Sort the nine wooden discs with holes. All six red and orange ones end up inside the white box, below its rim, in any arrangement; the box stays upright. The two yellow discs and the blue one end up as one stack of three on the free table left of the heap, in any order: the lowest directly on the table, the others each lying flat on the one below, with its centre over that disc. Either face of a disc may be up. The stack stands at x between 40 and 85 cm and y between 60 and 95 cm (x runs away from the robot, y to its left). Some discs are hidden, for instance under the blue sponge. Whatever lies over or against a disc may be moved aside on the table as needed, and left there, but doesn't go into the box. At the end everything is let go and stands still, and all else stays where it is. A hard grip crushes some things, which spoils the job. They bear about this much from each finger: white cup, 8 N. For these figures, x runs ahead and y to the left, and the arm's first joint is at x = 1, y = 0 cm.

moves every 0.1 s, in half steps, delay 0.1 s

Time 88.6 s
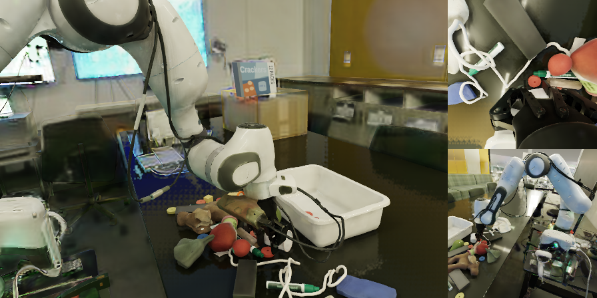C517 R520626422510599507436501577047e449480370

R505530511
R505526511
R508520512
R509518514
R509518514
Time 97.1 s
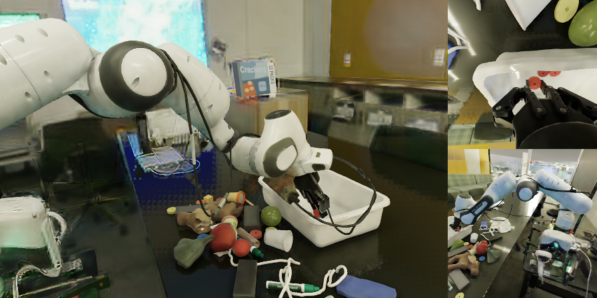C517 R564617449539591516468497595033e454508378

R525530510
R521524507
R518520505
R516518506
R515518504
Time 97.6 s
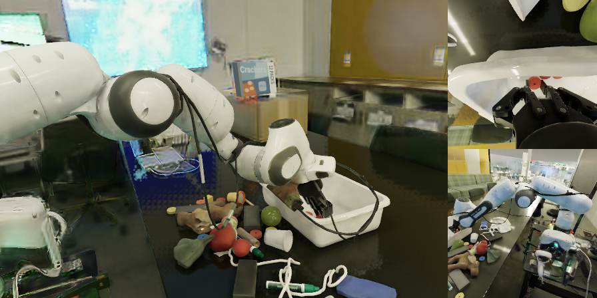C517 R567622450539591516468497595033e455518377

R514518502
R513514500
R511508499503502505519
R508504498503502505519
R505500497503502505519
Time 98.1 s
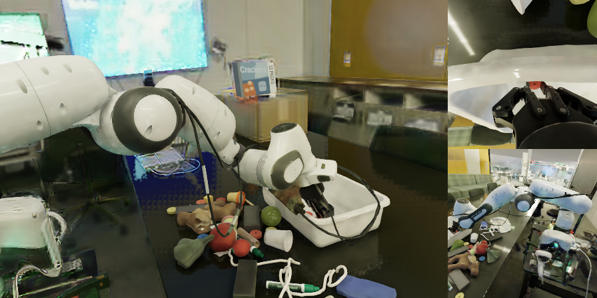C517 R569625451539591516468497595037e456524376

R505500496503502505512
R503500496
R503500496
hold
hold
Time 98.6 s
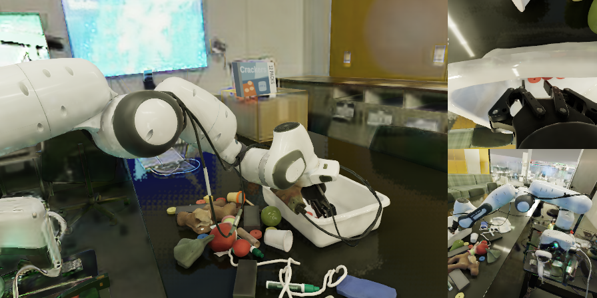C517 R569625451538591516470496595053e456525375

hold
hold
hold
hold
hold
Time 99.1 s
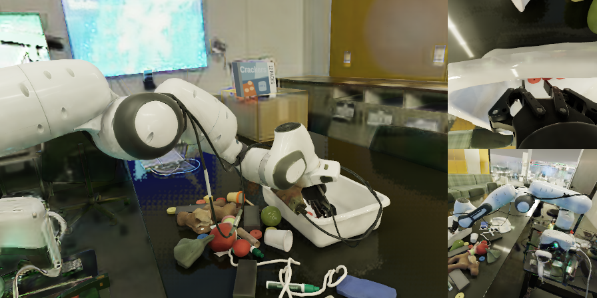C517 R569625451537591517469495595053e456526375

hold
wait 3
R486466494
R474434488
R452398479498496501490
R428370471496494502490
